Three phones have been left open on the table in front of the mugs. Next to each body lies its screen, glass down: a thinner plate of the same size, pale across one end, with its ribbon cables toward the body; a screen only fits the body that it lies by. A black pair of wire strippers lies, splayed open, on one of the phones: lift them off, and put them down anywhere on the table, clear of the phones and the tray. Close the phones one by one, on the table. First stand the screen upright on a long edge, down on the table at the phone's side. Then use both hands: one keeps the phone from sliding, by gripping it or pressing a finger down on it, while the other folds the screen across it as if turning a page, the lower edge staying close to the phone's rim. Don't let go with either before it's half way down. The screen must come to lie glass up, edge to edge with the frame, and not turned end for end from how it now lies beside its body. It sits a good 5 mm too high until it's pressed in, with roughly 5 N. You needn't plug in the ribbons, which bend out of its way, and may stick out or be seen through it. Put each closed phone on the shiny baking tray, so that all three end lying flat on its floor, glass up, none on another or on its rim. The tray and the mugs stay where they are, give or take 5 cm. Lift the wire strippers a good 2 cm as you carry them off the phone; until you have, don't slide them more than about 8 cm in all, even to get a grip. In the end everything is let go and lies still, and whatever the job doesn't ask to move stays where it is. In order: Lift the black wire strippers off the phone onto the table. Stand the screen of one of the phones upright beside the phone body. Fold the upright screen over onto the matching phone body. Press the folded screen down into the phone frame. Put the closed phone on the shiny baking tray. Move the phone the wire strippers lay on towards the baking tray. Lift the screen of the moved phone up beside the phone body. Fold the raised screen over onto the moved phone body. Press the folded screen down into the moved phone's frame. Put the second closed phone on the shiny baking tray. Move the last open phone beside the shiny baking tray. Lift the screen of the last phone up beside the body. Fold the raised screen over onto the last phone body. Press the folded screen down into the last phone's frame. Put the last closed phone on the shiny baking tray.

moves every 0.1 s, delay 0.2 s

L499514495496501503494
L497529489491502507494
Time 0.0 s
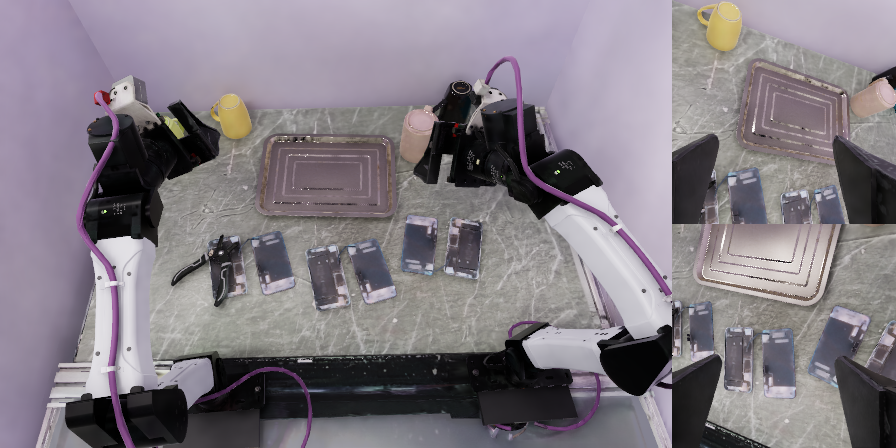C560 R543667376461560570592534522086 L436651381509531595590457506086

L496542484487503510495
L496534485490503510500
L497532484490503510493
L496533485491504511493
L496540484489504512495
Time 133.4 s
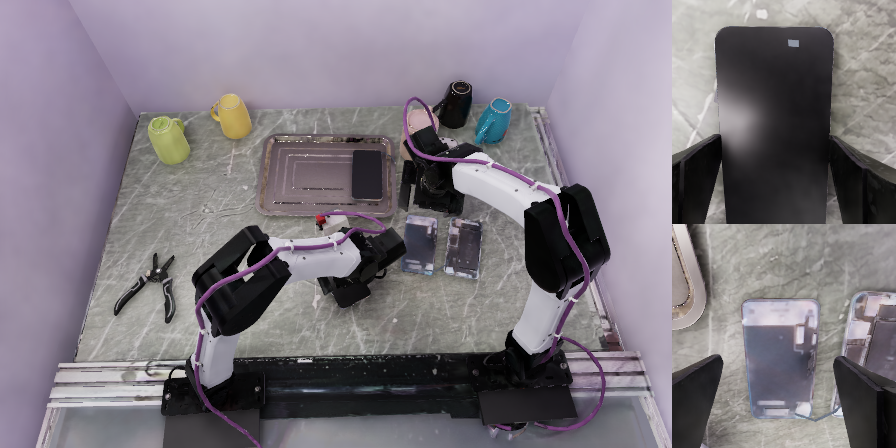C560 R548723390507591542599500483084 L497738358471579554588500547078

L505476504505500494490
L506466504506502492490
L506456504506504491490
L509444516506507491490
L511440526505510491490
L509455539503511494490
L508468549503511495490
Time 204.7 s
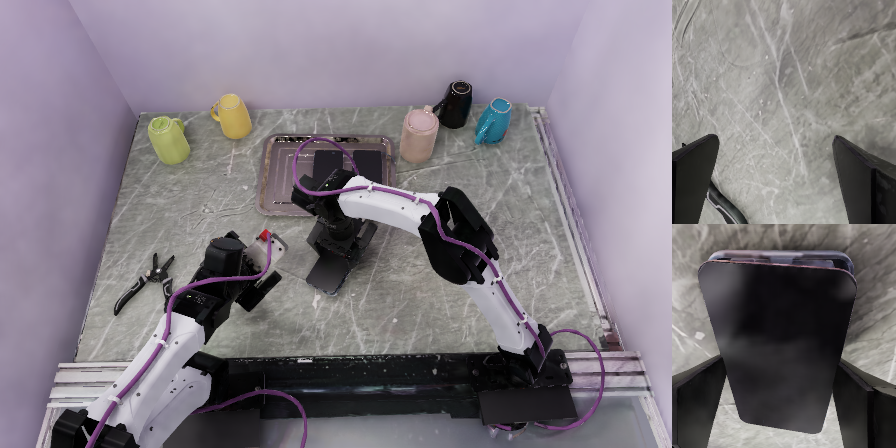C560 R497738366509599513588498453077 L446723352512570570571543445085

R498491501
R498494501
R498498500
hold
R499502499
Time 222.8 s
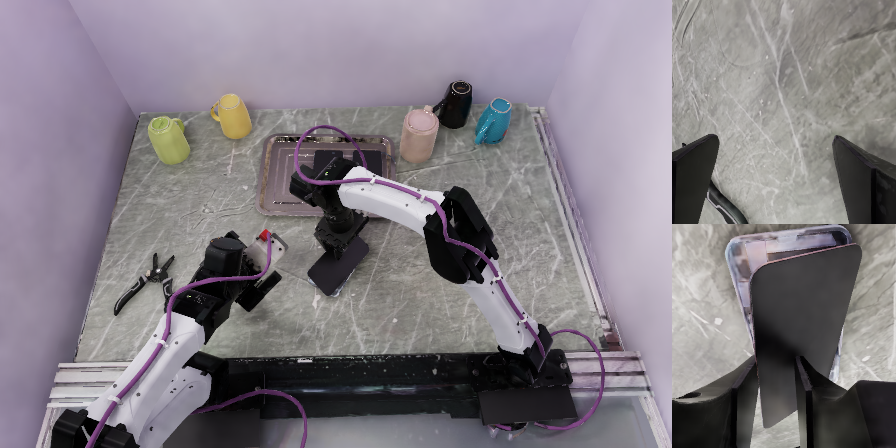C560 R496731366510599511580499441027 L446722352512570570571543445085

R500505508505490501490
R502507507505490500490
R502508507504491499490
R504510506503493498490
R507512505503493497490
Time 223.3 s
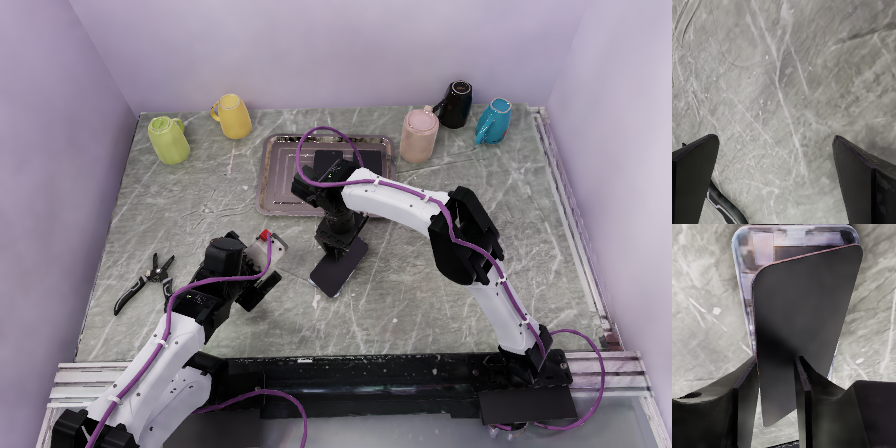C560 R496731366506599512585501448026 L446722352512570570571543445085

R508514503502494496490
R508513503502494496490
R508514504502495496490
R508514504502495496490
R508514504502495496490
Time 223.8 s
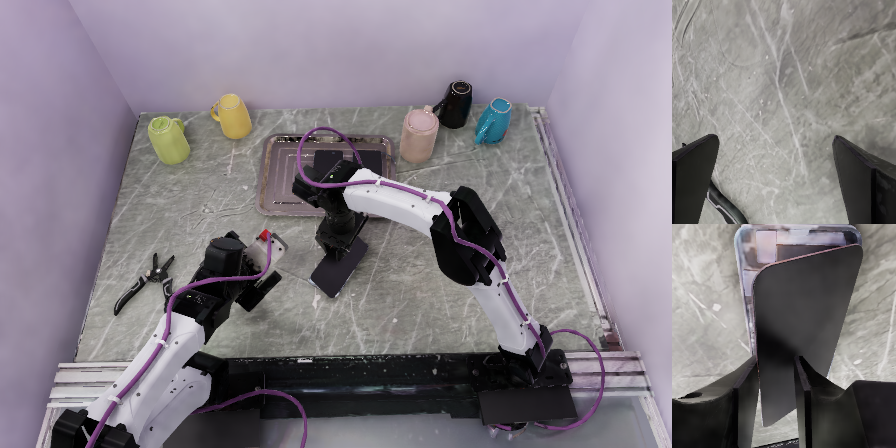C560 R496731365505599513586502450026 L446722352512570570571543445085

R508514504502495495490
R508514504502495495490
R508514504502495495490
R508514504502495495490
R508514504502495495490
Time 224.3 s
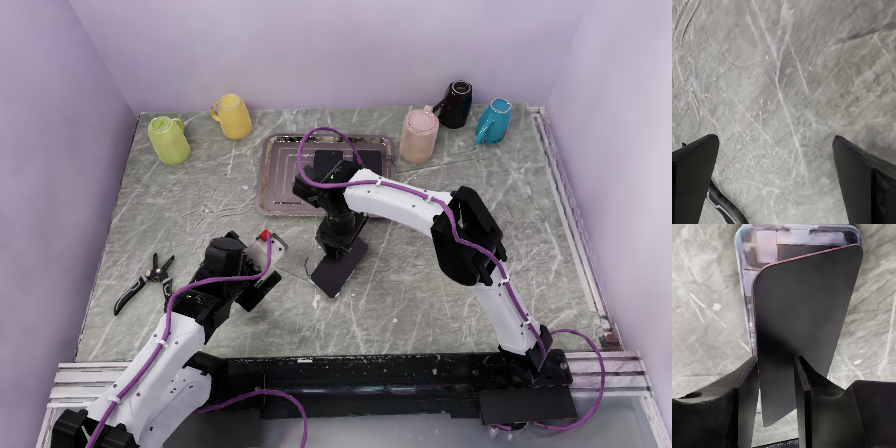C560 R496731365504599513586503450026 L446722352512570570571543445085

R508514505502495495490
R509514505502495495490
R509514505502495495490
R508514505502495495490
R499505506503495500508
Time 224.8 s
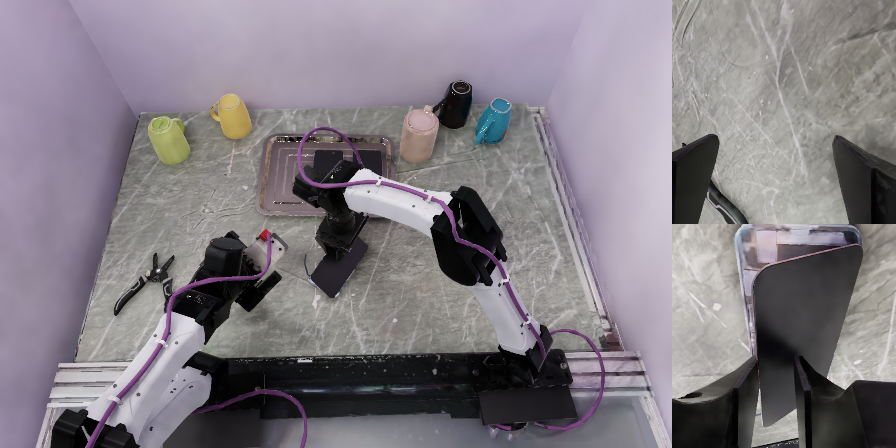C560 R496731365504599513587503450026 L446722352512570570571543445085

R490497508504495504500
R492499508504495503514
R495502508504496501500
R494504505502497500500
R495506502500498497493
R492504503
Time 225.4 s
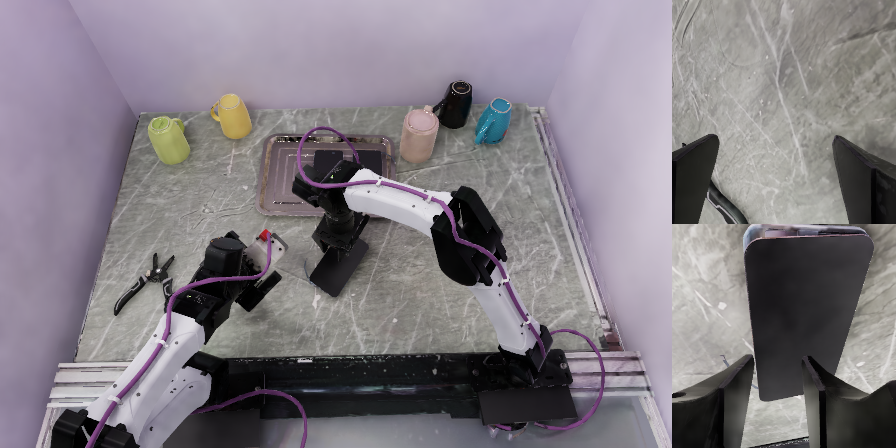C560 R495731366503599514587504452038 L446722352512570570571543445085

R500500500500500500500
R500500500500500500504
R502498500
R497492503
R497492504502500502500
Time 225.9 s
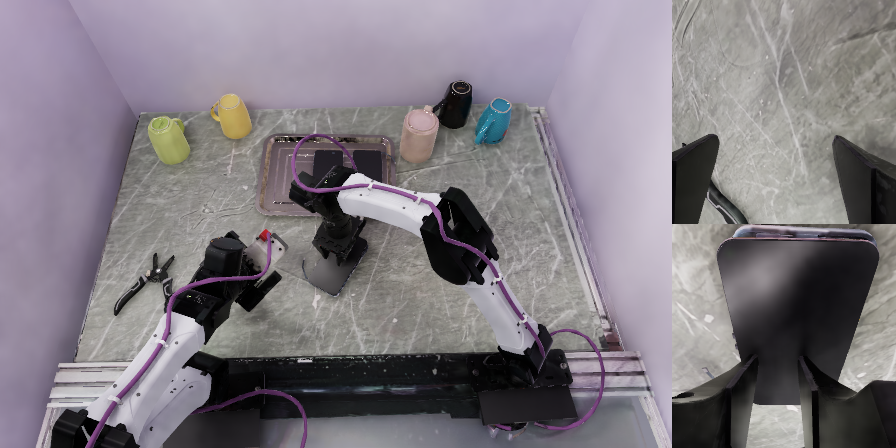C560 R495736365507599511588499452033 L446722352512570570571543445085

R497492504502500502500
R497492504502500502500
R497492504502500502500
R497492504502500502500
R497492504502500502500
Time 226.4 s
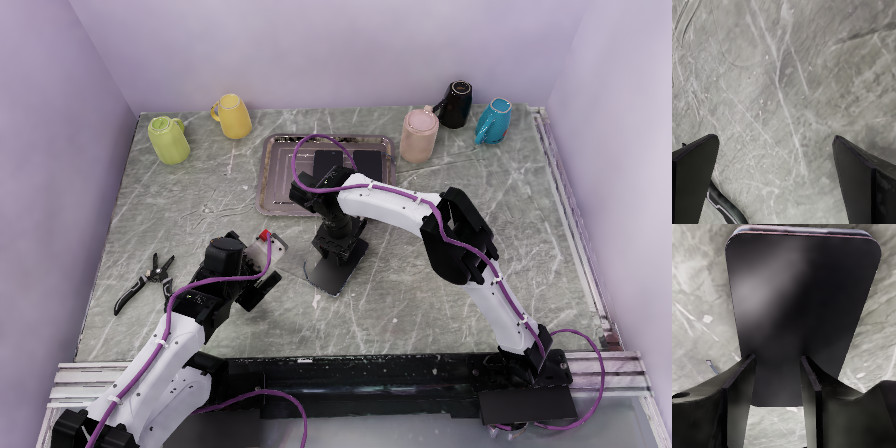C560 R495736365507599511588499452035 L446722352512570570571543445085

R501488506504502503507
R504485507507504504507
R507487507507504504505
R508490506507504503500
R505497506505504502500
R504504506503503500500
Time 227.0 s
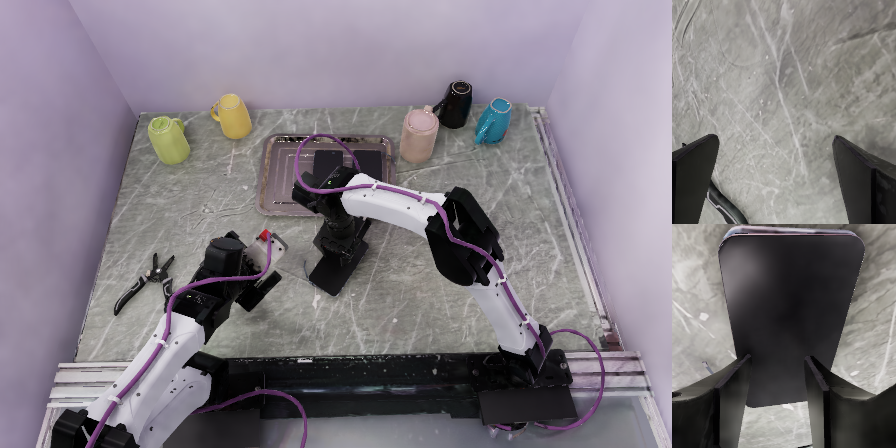C560 R497734364507599513588501452041 L446722352512570570571543445085

R504509504501503499500
R504510503501503499500
R505514502500503498500
R507517501499503496500
R508520500498502496500
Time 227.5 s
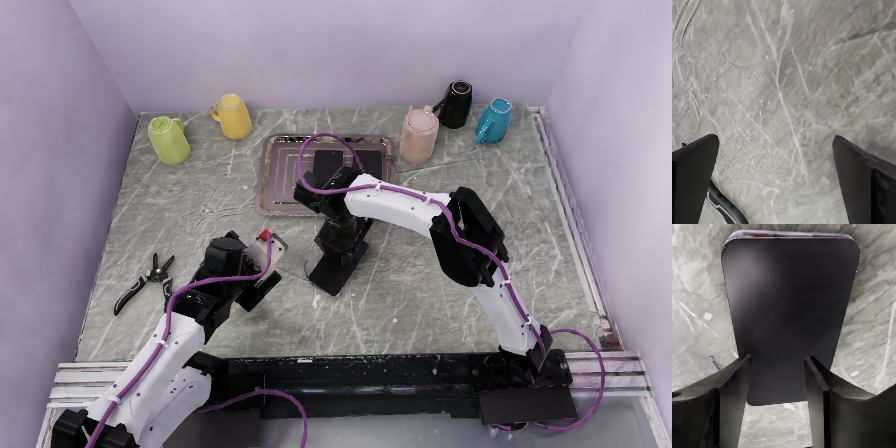C560 R497734365506599516587503451041 L446722352512570570571543445085

R510524499497502495500
R511530497496502493500
R513533496496502492500
R513534496495502492500
R512529497496502493500
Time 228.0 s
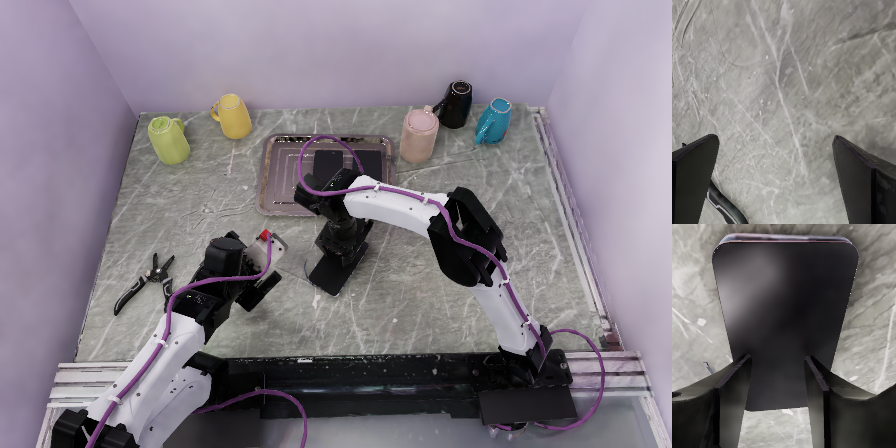C560 R498736365507599515587501450041 L446722352512570570571543445085

R513532496496502492500
R514534495495502492500
R515537495495502491500
R516539494494502490500
R517540494494502490500
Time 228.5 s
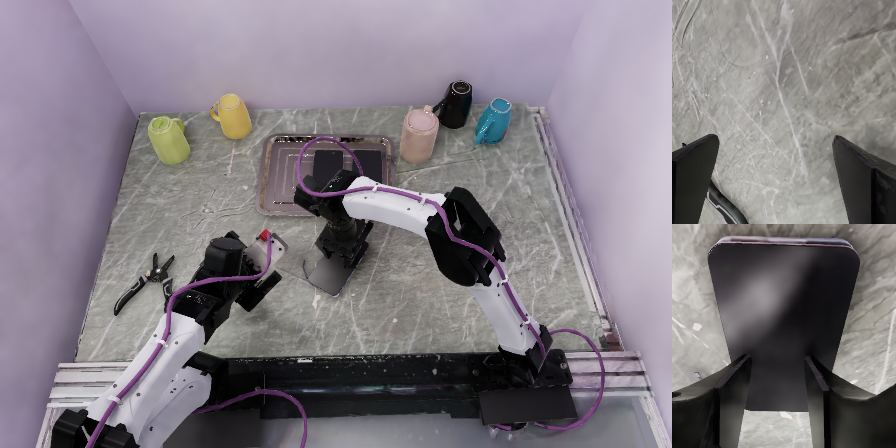C560 R498737365508599514587500450041 L446722352512570570571543445085

R517538494494502490500
R516538494495502491500
R516538494495502491500
R516538494495502491500
R517538494494502490500
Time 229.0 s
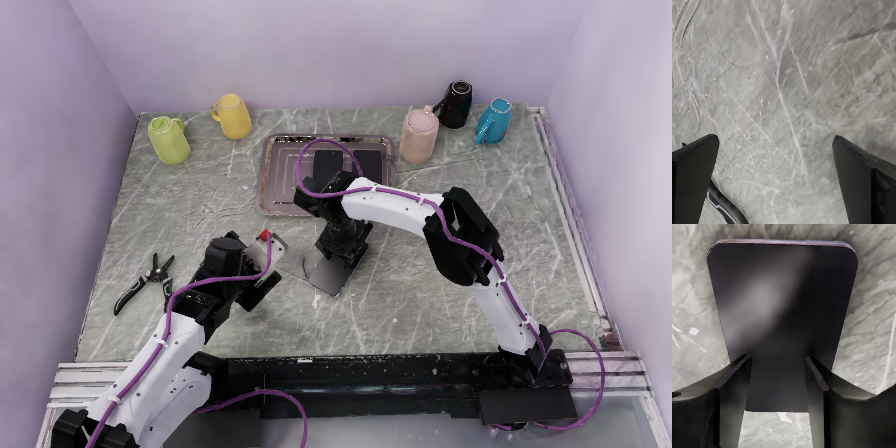C560 R498738365508599514587499450041 L446722352512570570571543445085

R517538494494502490500
R517538493494502490500
R516538494495502491500
R516538494495502491500
R516538494495502491500
R517538493494502490500
R511524495496502494500
R506510497498501498500
R500496499499501501500
R499492499500501502500
R493479503502501506500
R487466507505501510500
R481453510507501514500
R485447508507500513500 L514488503498497492500
R491448504506499511500 L527476506496494484500
R499453502505495508500 L538470512496494480500
R504457501505492505500 L544470516499494479500
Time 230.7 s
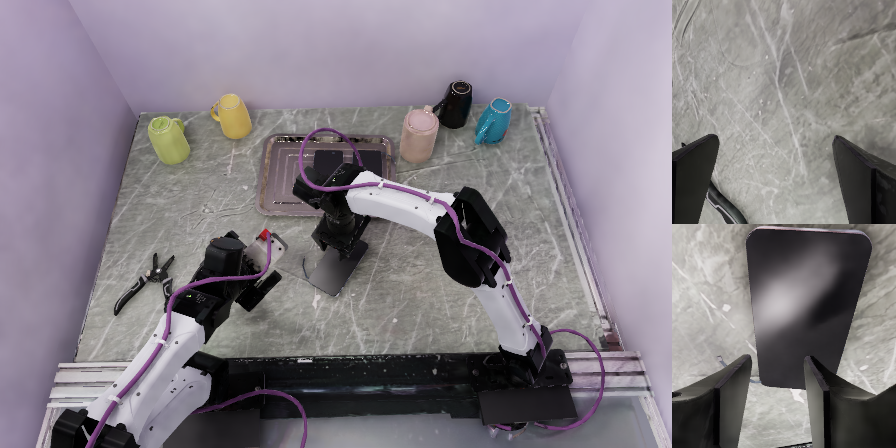C560 R495729367501598519587509451041 L446722352512570570573542446085

R506457502506488504500 L545480514498495479500
R505464503505490504500 L536487510498496483500
R516474503507487502511 L538488514500496484500
R528484502508485500511 L543489518501496485500
R538493502509483498508 L550492521502497485500
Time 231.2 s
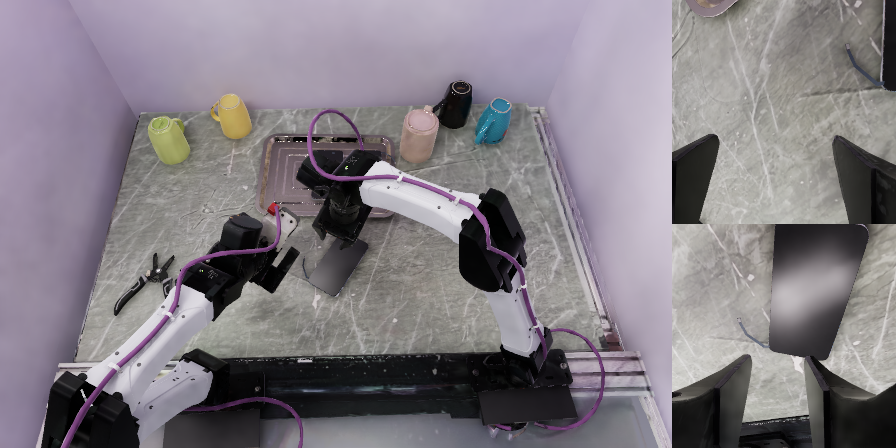C560 R495716366494597524590516459043 L459715357520570569582526449085

R540495503510482498509 L552495522501497486500
R536495507512481499509 L550495522502496486500
R534495507513480500506 L551495521502496486500
R522496508511485501500 L538492517503497488500
R523497508511485501525 L539494516502497489500
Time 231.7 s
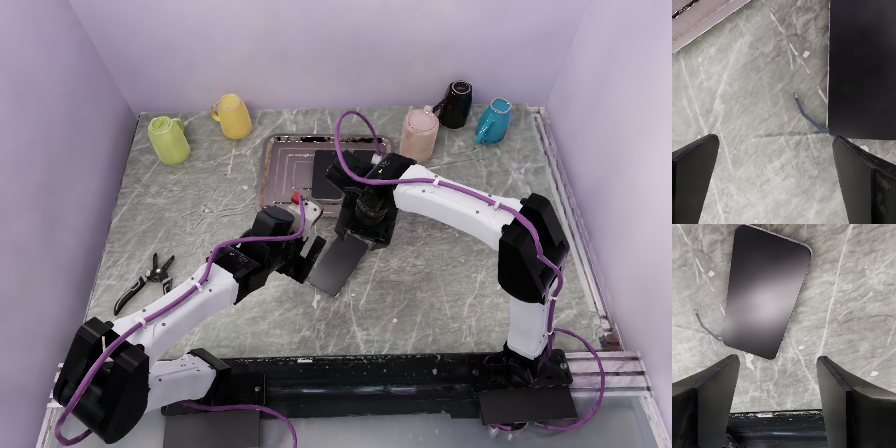C560 R510714364492596528596515477060 L475717362528570566585514449085

R525499508511484500525 L541496516501497489500
R533503504510482499518 L547500518500498490500
R538503502510481499500 L550507514498500491500
R538502502511480500500 L547510511497500492500
R531504501509482501500 L540508509497500492500
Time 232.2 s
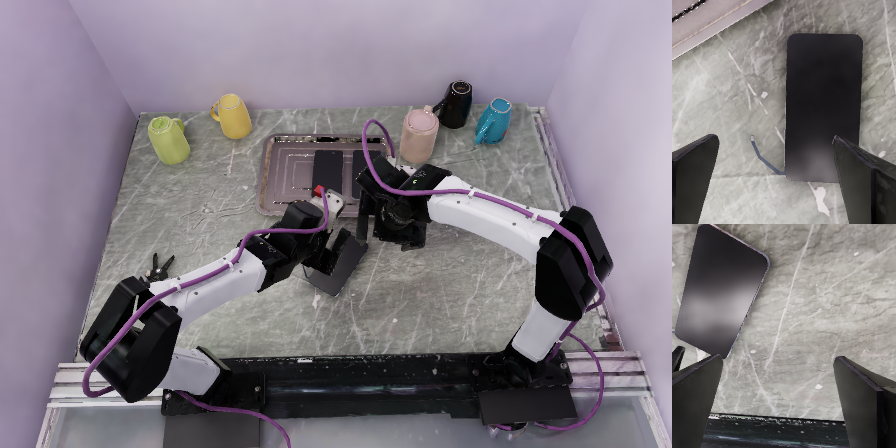C560 R523714363489593534599514495084 L488721366533569564586506449085

R529505502509482500500 L528513504496500495500
R524506504509484501500 L518516500495500498500
R523507503508485500500 L512518498495500500500
R520505504507486501500 L511517497495501500500
R509502505506489502500 L510509498497501499500
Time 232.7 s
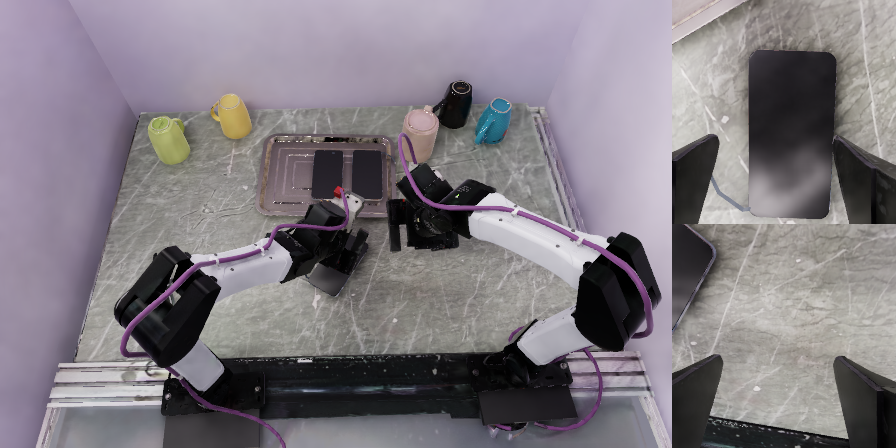C560 R538715361485591539599511513084 L497729367534573559586501449085

R503505505504492502500 L510501500
R499508504502495501500 L511496501500501496500
R499511504501497500500 L511495501500501496500
R500512504500499500500 L511495501500501496500
R500513504500500499500 L510495501500501497500
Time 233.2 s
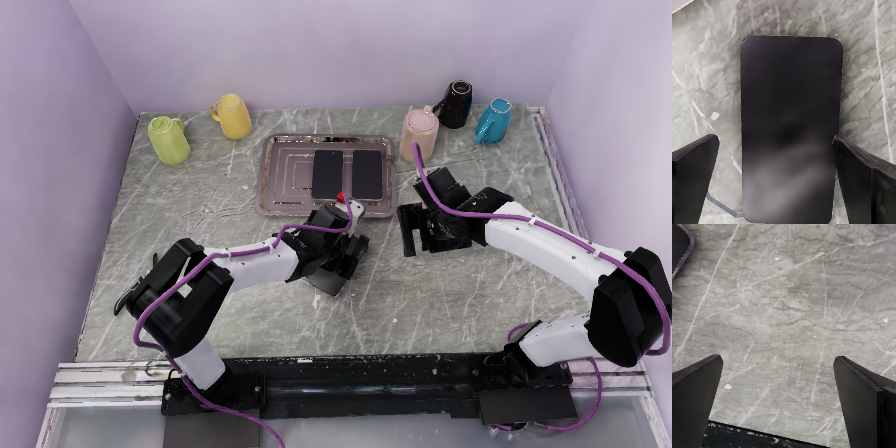C560 R543716361482590541597509522084 L497734366532577556586502449085

R502515504 L508497500
R502517504499501498500 L504499499
R503519504499501497500
R504518505499502497500
R503515505 L499501499
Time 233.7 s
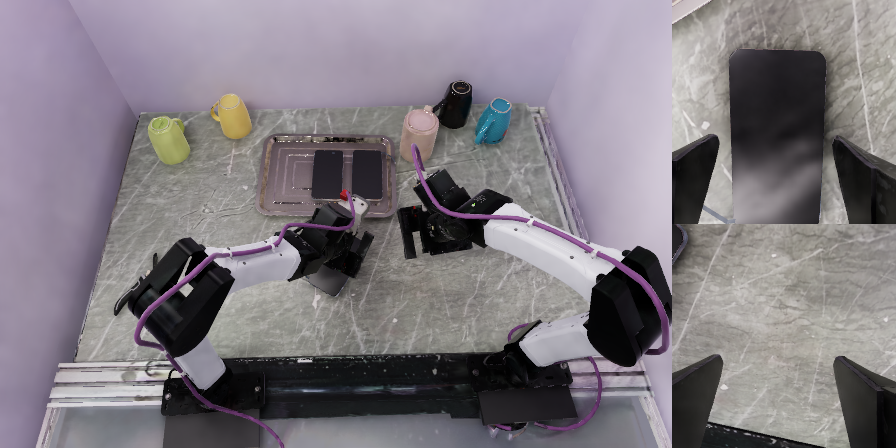C560 R543718361483590540597508522084 L500732367535575556586499448085

R502512505 L498501499
R501510505
R501510505 L498501499
R501509504
R500505504
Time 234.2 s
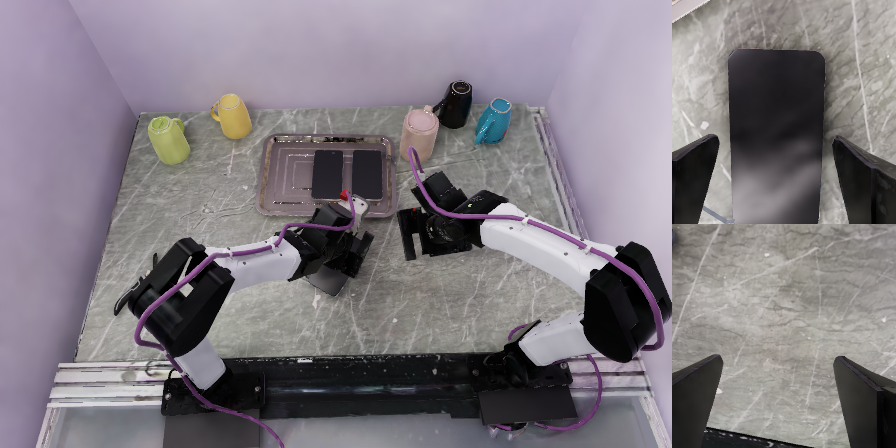C560 R544721361486591539598506521084 L500732367535575556586499448085

R499501503
R499499501
hold
hold
hold
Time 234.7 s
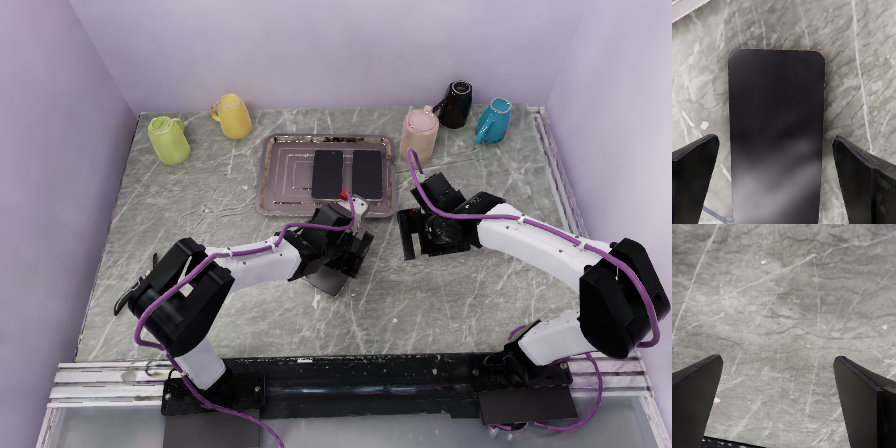C560 R544722362486591540598506520084 L500732367535575556586499448085

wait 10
L498505499499500501500
L498510498498500502500
L498510498
L497513497497500503500
L497515497497500503500
L497515496497500503500
L497516496497500503500
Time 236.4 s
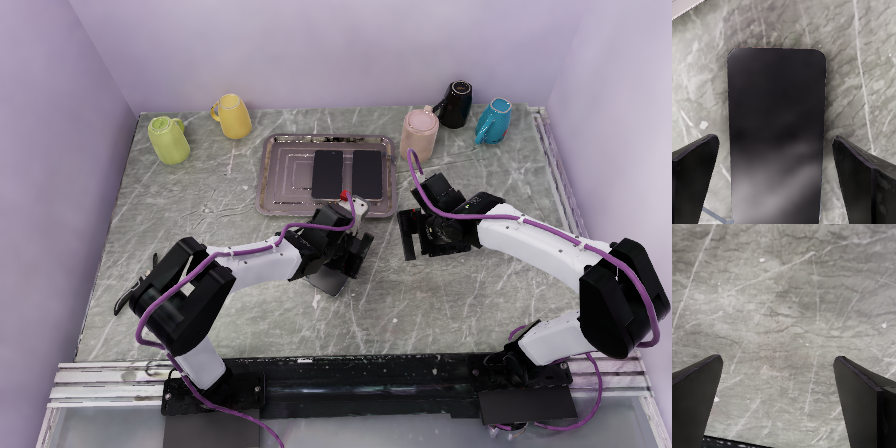C560 R544722362486591539598506520084 L500733367534576555586499448085

L497516496497500503500
L497516497496500503500
L498513498497500503500
L499509498
L499506499
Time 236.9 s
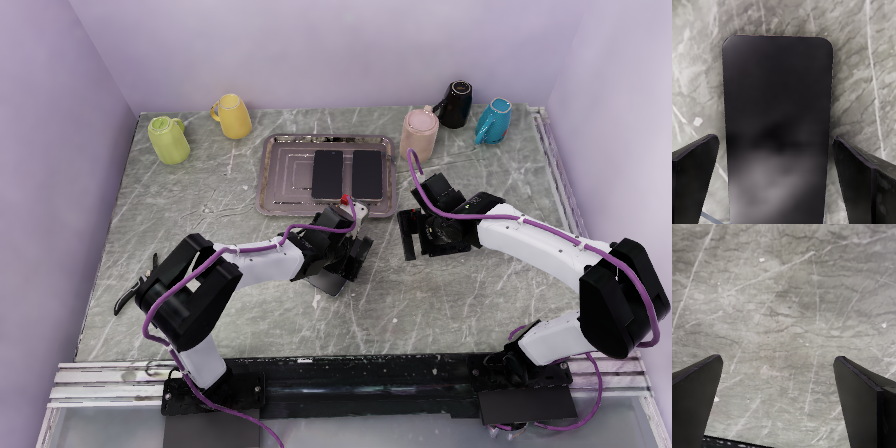C560 R544722362486591539598506520084 L499737366532578553586500448085

L500505499
L500505499
L500505499
L500504499
L500502500
hold
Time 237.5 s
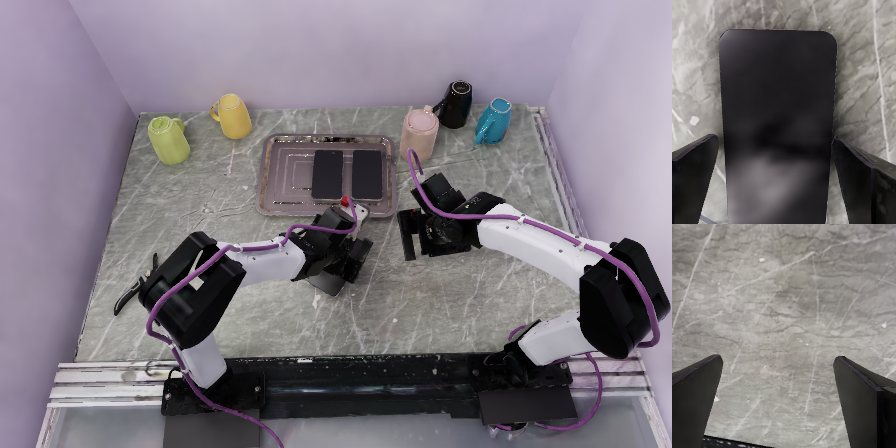C560 R544722362486591539598506520084 L498738365531580552586500448085

hold
hold
hold
L501499501
L501499501
L501499501
L501499502
L501498502
L501498502
L501498502
L501498502
L501498502
L501498501
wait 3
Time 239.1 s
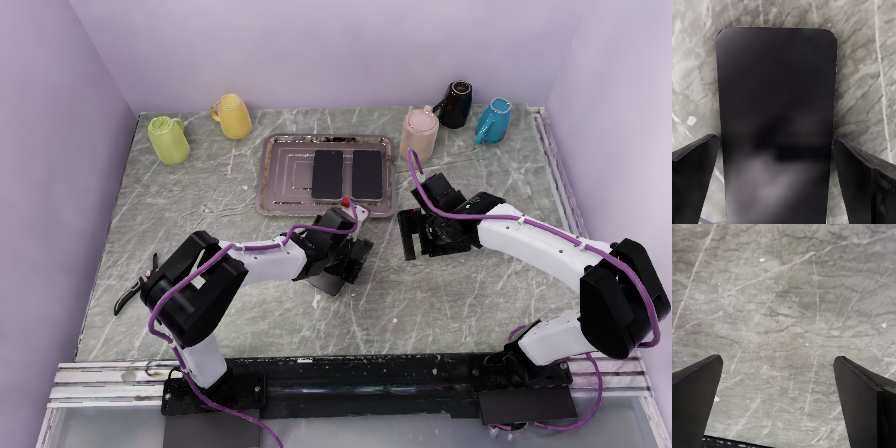C560 R544722362486591539598506520084 L498739365531580552586500448085

L500499500500500499460
L500499500500500499460
L500500500500500500460
L500500500500500500460
L500500500500500499460
L502487503503500497490
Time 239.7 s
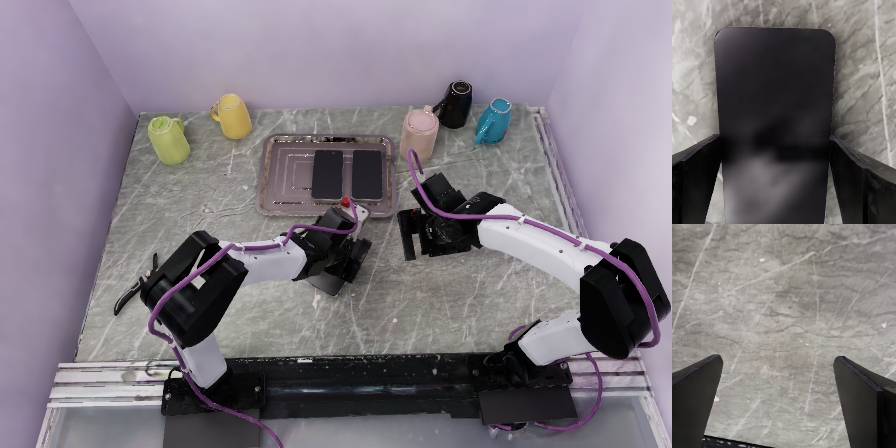C560 R544722362486591539598506520084 L498739365531580552586500448078

L505474506506500494490
L504466503507501493490
L503458502508501493490
L498454511507499493490
L491456520504498496490
L485471532501495498490
L480482542500493499490
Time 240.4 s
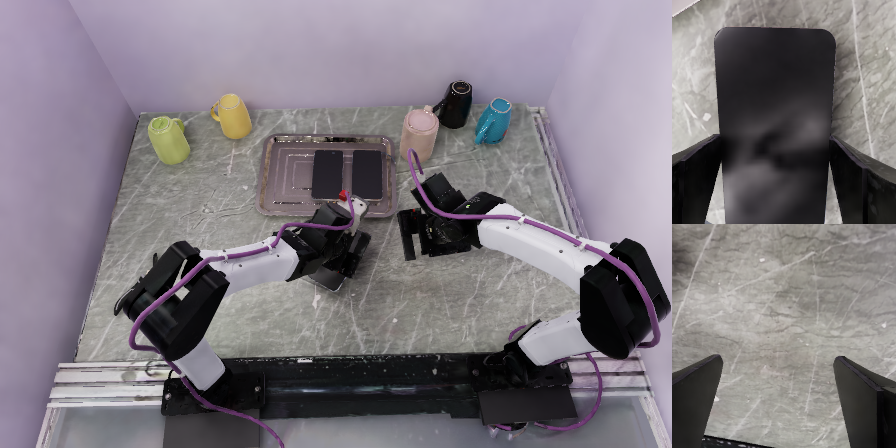C560 R544722362486591539598506520084 L498730366534576555586499449078

L479493542500493500490
L480501539498494501490
L481501538498494501490
L482495541500494499490
L482490545502493498490
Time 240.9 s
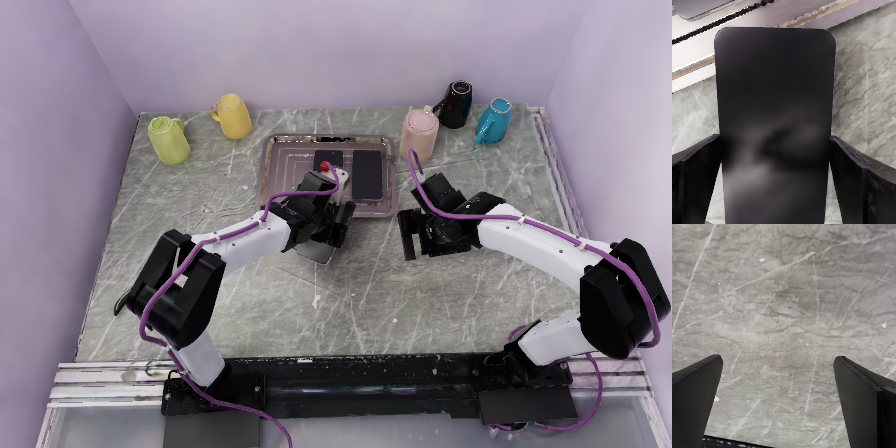C560 R544722362486591539598506520084 L490726380525577558592499461078

L481491545502493498490
L481493544502492499490
L481496543502492499490
L480497543501491499490
L478497544501490499490
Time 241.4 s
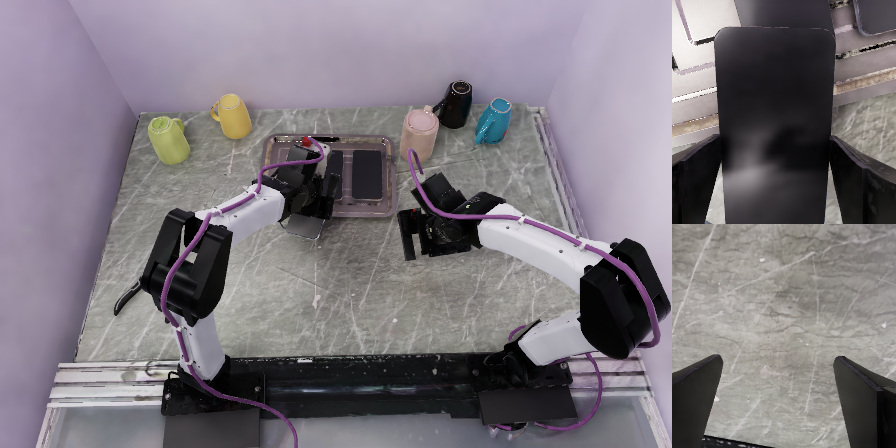C560 R544722362486591539598506520084 L481726396518578561596499473078

L476496545502489499490
L475496545502489499490
L475497544502488499490
L478496545503489499490
L480495542504490499490
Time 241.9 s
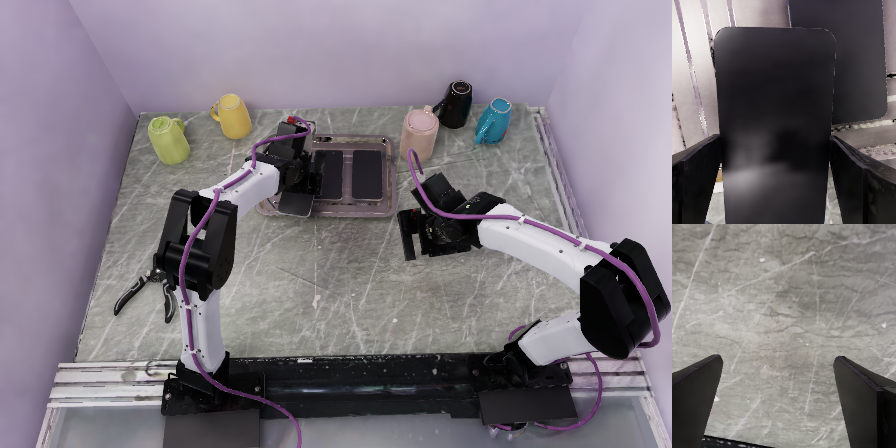C560 R544722362486591539598506520084 L473727412511578562599499484078

L484494537504492499490
L486493532504493499490
L490492524504494499490
L492498517502495499490
L493502512501496500490
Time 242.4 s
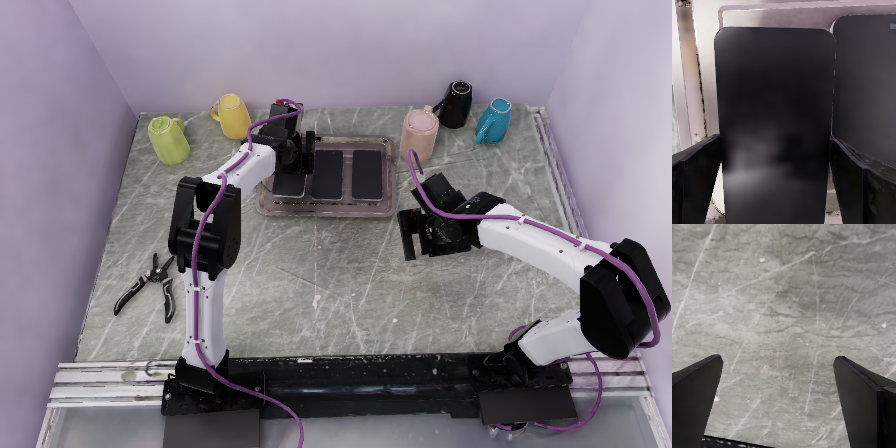C560 R544722362486591539598506520084 L468728425505577564600499493078

L494505510501497500490
L494506510501497500490
L494504509501497500490
L494502511502497499490
L494501512502497499490
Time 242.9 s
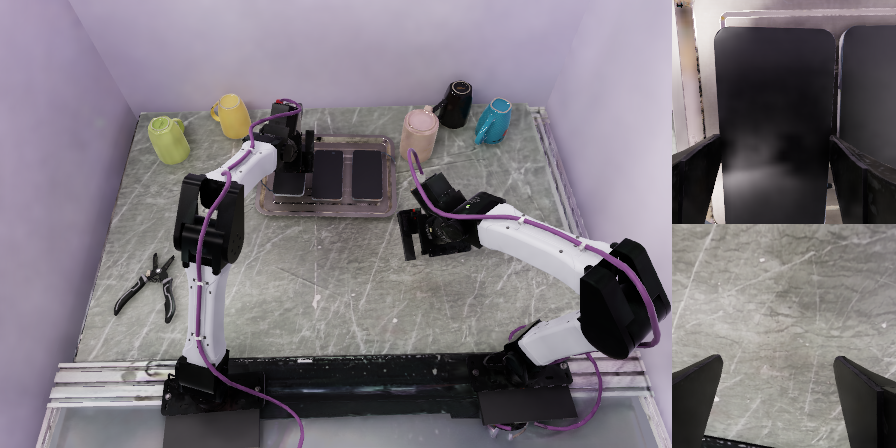C560 R544722362486591539598506520084 L467731427503578562600500495078

L494499511502497499490
L495496511503497499490
L495494509503497499490
L495492509503498499490
L495492509503498499490
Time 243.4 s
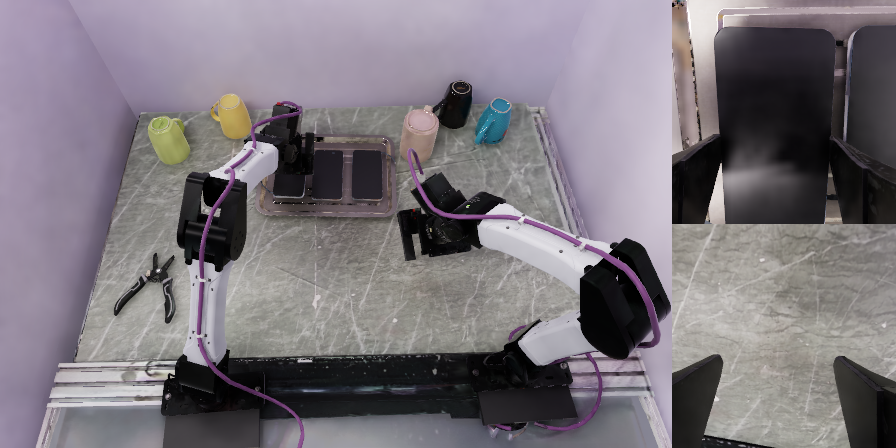C560 R544722362486591539598506520084 L467734428503579561600500496078

L495492509503498499490
L496494507503498499490
L497496505
L499498503
L501498502
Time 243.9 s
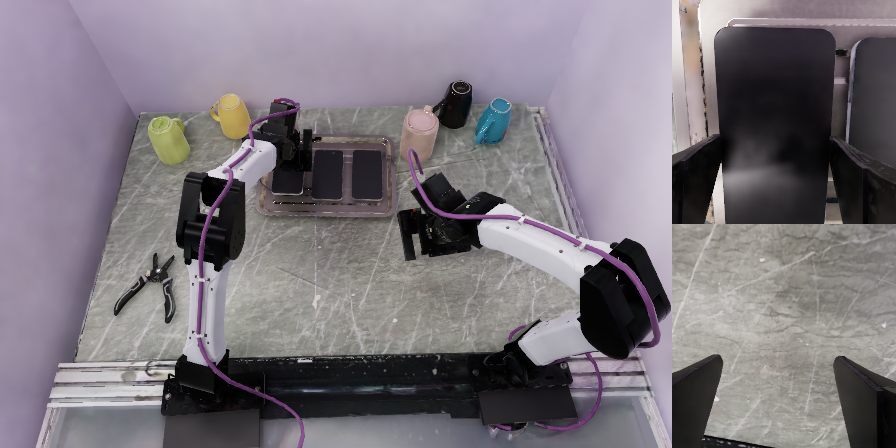C560 R544722362486591539598506520084 L466733429502578562600499497078

L502498502
L501498502
L501498502
L501499501
hold
hold
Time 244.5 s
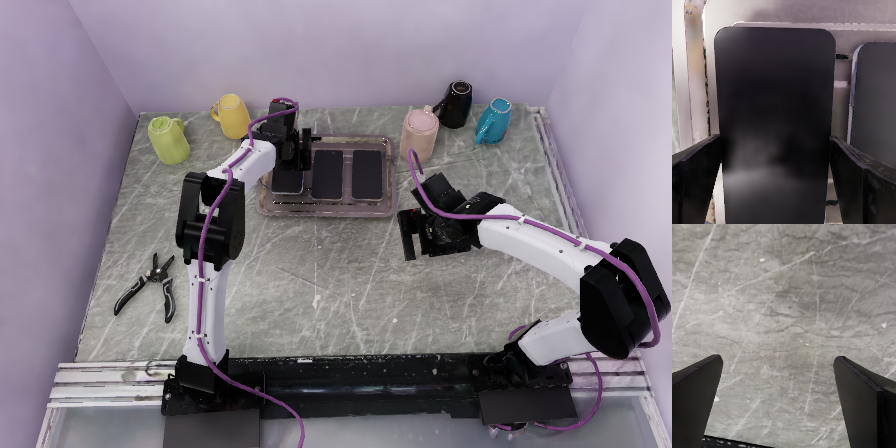C560 R544722362486591539598506520084 L465732430502578563600499498078

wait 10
L500505498
L500508498498500501490
L500508498
L500509498
L500512497
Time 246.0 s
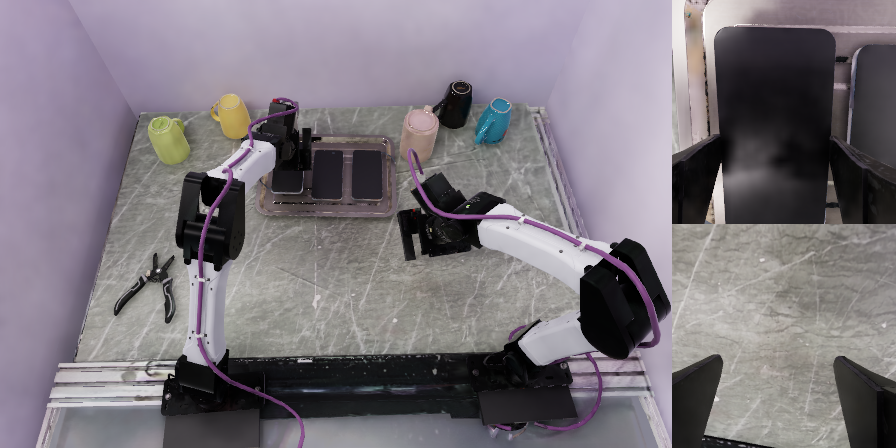C560 R544722362486591539598506520084 L465733430502577563600499498078

L500514497497500501490
L500516497496500501490
L500519496496500501490
L500518497496500501490
L500514497497500501490
L500510498
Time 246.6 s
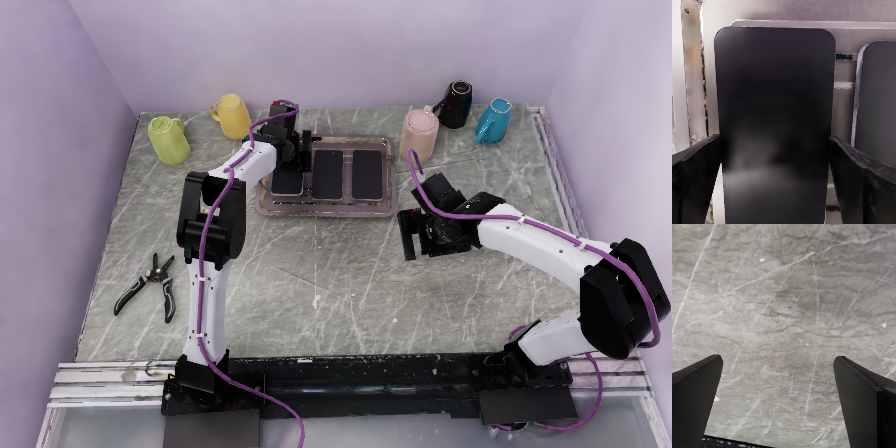C560 R544722362486591539598506520084 L465735430501578562600500498078

L501508498
L500508498
L500508498
L500508498
L500506498
L500503499
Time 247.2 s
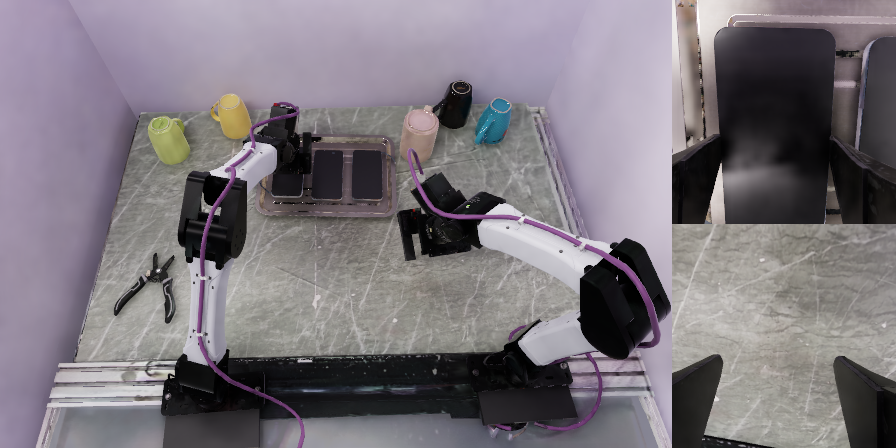C560 R544722362486591539598506520084 L465737429501579561600500498078

hold
hold
hold
L500499500500500500514
L500499500500500500508
L500499500500500500507
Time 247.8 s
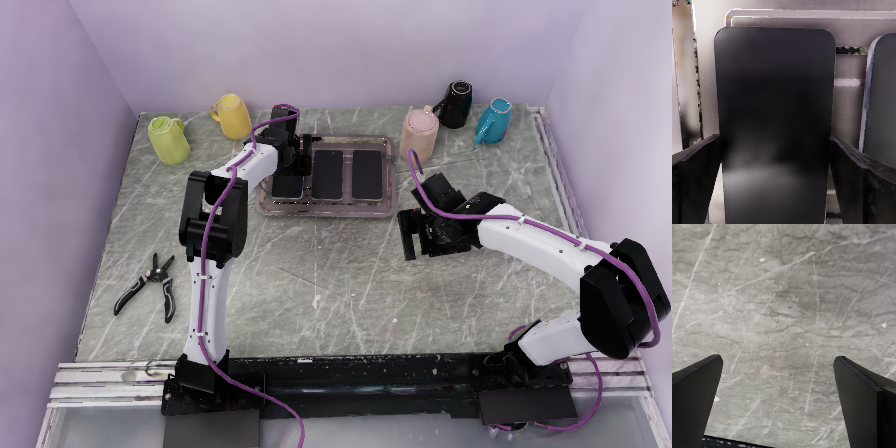C560 R544722362486591539598506520084 L465738429501580561600500498078

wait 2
L501498500
L501484502503501499500
L502469505506501498500
L502463506507501498500
L503456506508501498500
L502455502507501498500
L500456498505500498500
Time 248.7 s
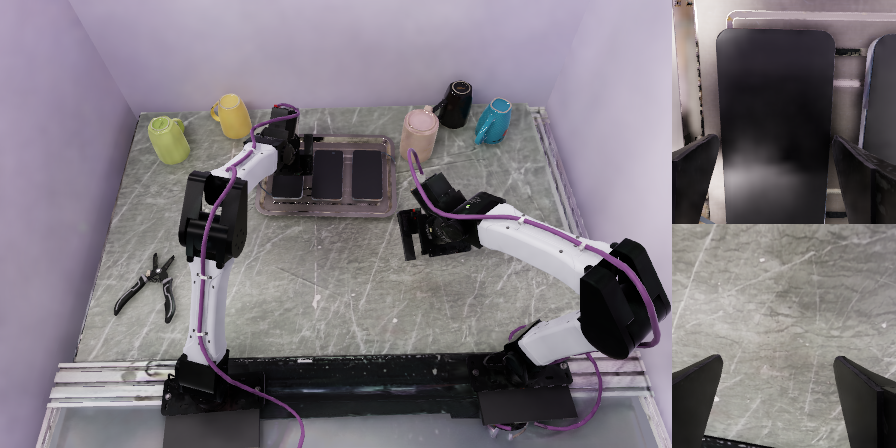C560 R544722362486591539598506520084 L465737429501579561600500499085

L500450487502501499500
L502445476499501500500
L503437469
L504432466498501500500
L503450474
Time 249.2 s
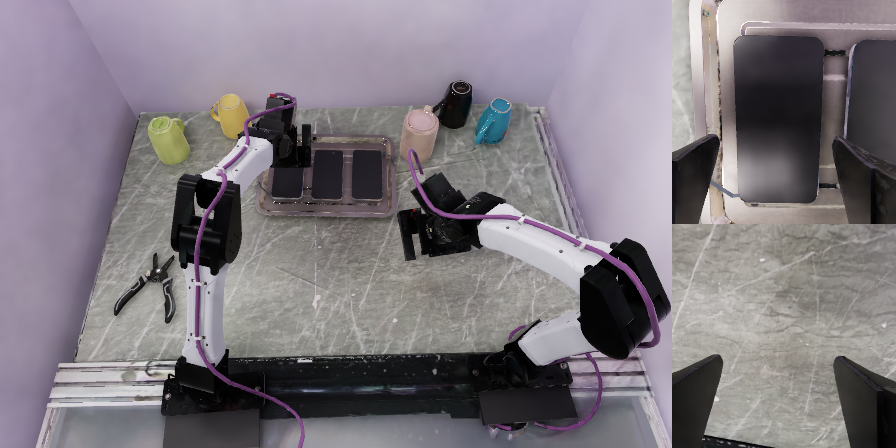C560 R544722362486591539598506520084 L465725427501577563600500499085

L500471482497500500500
L496493488496500501500
L495505490495499501500
L496506493496499501500
L497505494497500501500
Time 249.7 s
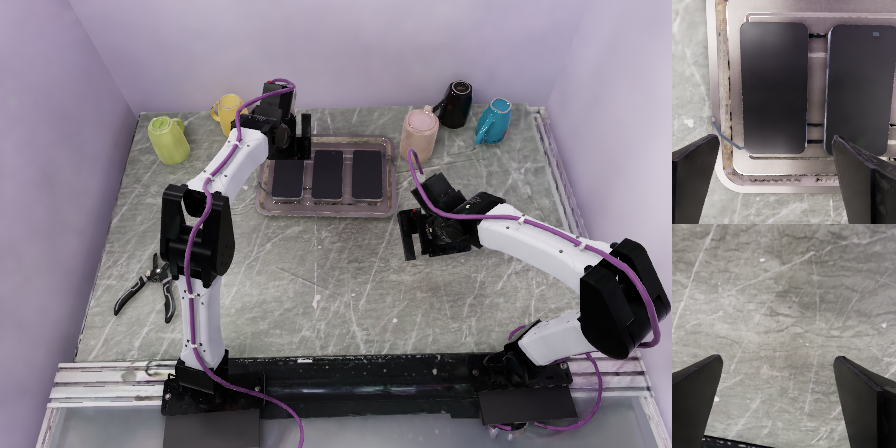C560 R544722362486591539598506520084 L466712422502578563600500497085

L498505494497500501500
L498504494497500501500
L498504494497500501500
L498505494497500501500
L498505494497500501500
L498504495497500501500
L498504496
L499503497
L499502499
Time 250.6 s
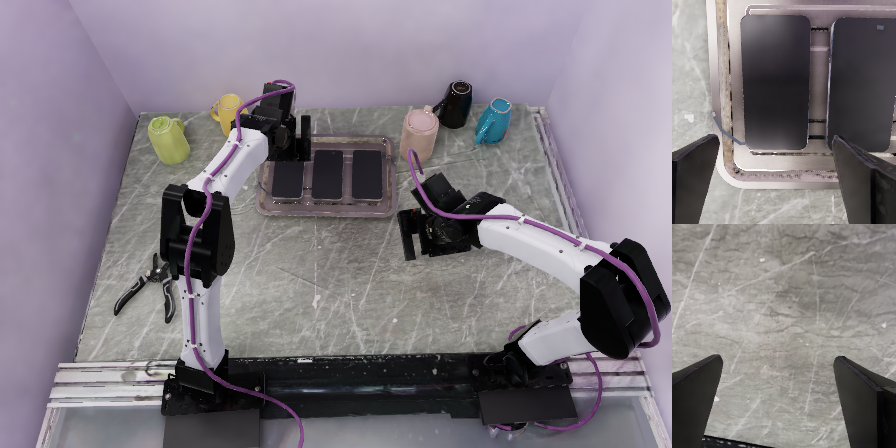C560 R544722362486591539598506520084 L466713420501579561600500498085

hold
hold
hold
hold
hold
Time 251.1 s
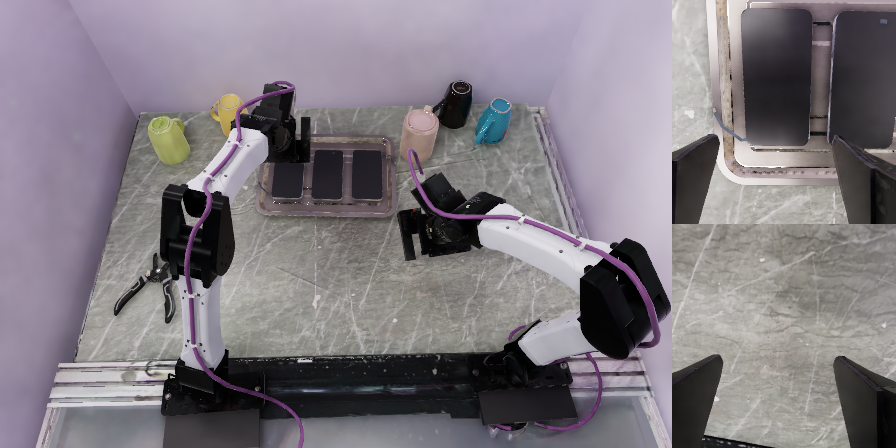C560 R544722362486591539598506520084 L465713420501580560600500498085

hold
hold
hold
hold
hold
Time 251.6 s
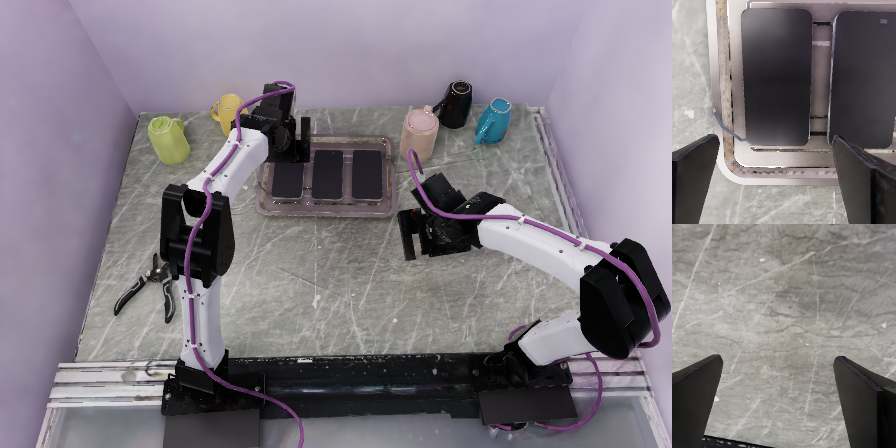C560 R544722362486591539598506520084 L465713420501580560600500498085

hold
hold
hold
hold
hold
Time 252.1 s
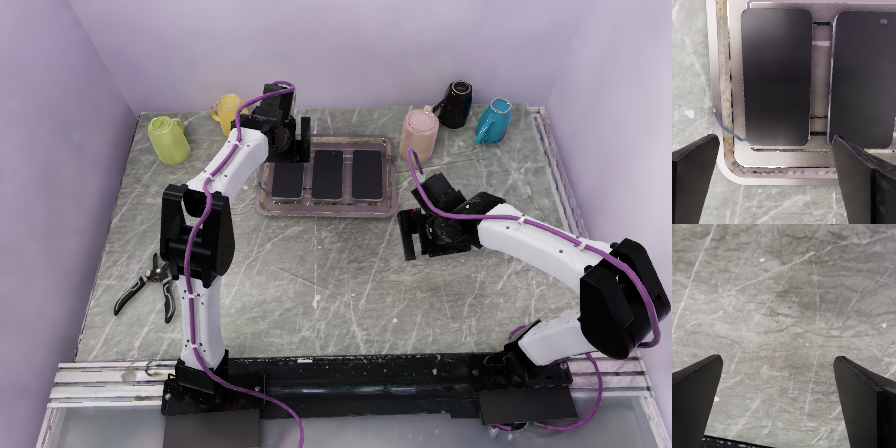C560 R544722362486591539598506520084 L465713420501580560600500498085

done
